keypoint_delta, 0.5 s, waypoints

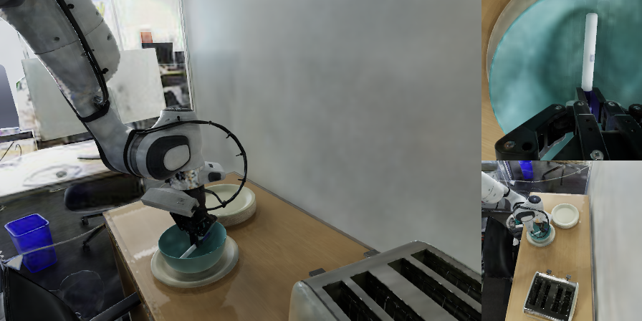R -144 473 662, 0 100 0, -88 0 48, 13. Camera 525, -2 36 93, 100 6 0

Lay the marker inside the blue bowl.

R501501502485500505509499493
